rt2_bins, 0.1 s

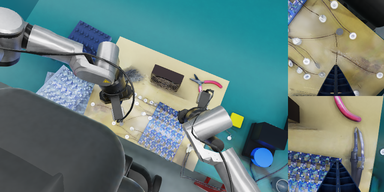R 314 -241 26, 21 2 -98, 9 -100 0, 0. L 261 51 19, -21 -16 -97, -61 79 0, 0. Camera 147 -111 893, 20 9 -98, 41 -91 0

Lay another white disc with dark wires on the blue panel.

0 128 128 128 128 128 128 255 124 124 136 128 128 128 255
